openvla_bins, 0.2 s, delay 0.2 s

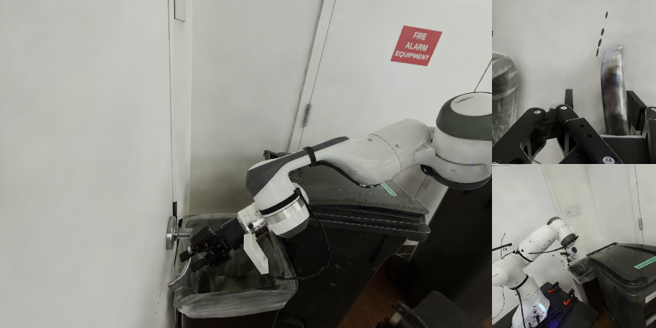R -146 254 614, -86 51 -11, -34 -70 -62, 55. Camera 591, 12 -88 -46

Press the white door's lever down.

128 128 128 128 128 129 158
